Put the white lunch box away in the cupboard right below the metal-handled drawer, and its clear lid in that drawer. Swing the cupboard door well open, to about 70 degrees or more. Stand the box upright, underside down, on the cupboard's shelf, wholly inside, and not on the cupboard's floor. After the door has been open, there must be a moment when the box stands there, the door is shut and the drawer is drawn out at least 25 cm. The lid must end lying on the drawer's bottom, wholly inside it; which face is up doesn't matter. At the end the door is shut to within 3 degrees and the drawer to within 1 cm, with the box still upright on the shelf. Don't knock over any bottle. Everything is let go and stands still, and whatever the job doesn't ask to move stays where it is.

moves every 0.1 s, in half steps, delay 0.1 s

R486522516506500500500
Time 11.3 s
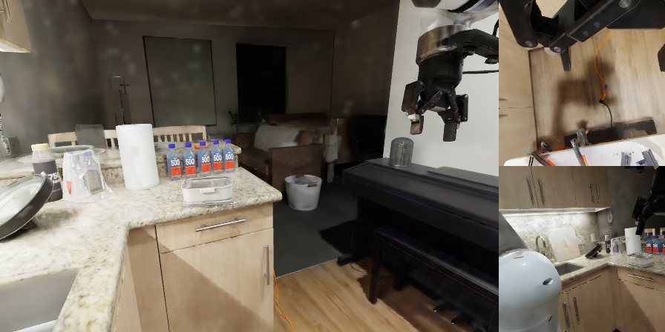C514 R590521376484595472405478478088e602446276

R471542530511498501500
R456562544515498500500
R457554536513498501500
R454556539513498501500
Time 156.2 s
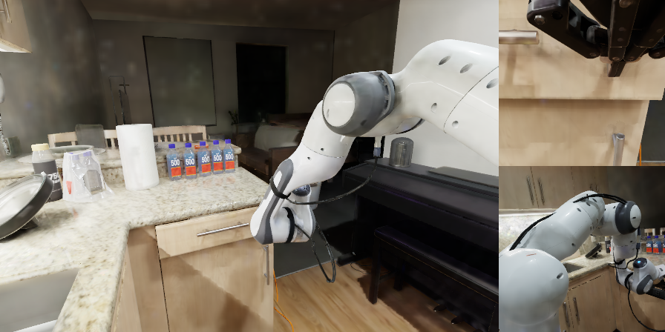C514 R506618471474570566407500463000e554501364

R485526537507500502500
R485526537507500502500
R485526537507500502500
R485526537505500503500
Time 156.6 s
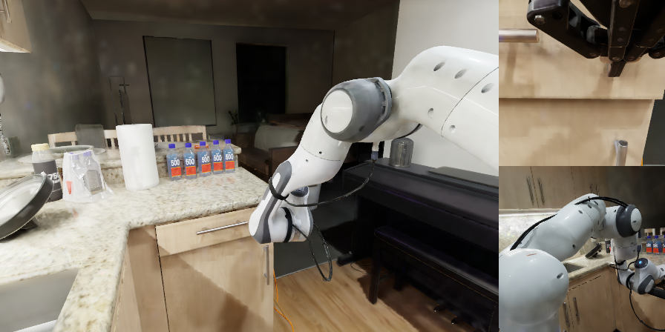C514 R505618474474569567407500463000e553504365

R488526532
R490526525
R493526520
R494526518
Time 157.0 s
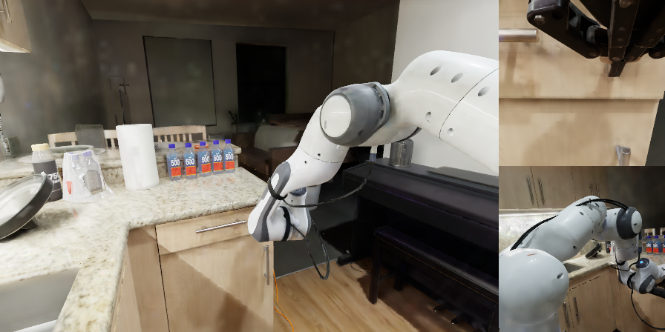C514 R504618477473569567407500463000e553505365

R494526516e486538502
R494526516e486538502
R495524514
R494518510
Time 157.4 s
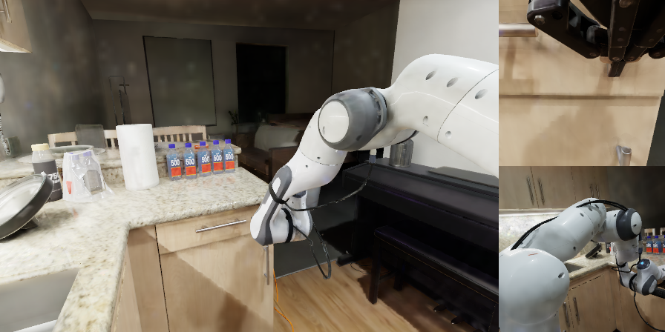C514 R504620478473569568407500463000e552507365

R496508507
R497498505
R499492504
R500490502
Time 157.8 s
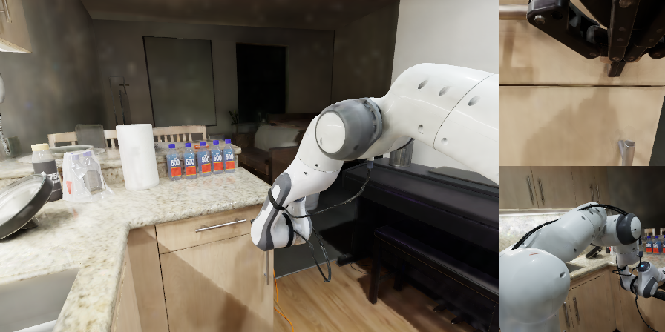C514 R503623478473568568407500463000e551511366

R500490502
R500490500
R512480474498502499500
R522470447493502498500
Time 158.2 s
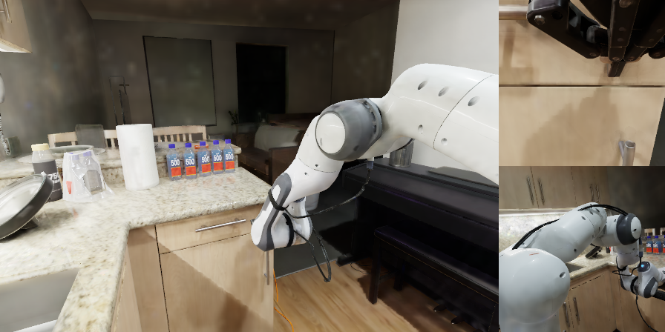C514 R503623479473568568407500463000e551510365

R522470447493500498500
R530462424488500495500
R538458408483500492500
R536462408483500492500
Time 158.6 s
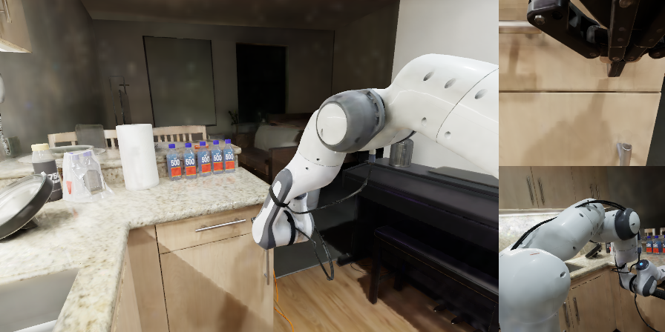C514 R504619476474569568407500464000e551505364

R543452392479500491540
R549446378475500490540
R556438364470502489540
R561432352468502488540
